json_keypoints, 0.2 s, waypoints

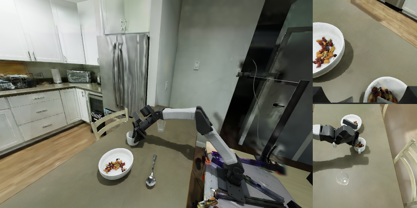R 592 91 62, 54 59 -60, 77 -64 5, 44. Camera 250 560 532, 38 -86 -34, -90 -43 8
{"arm": {"points": [527.4, 19.8, 133.8, 567.6, 111.7, 60.4, 616.8, 70.4, 63.8]}}

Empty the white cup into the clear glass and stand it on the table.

{"arm": {"points": [531.7, 25.5, 129.7, 577.9, 113.6, 56.9, 620.6, 76.4, 61.1]}}
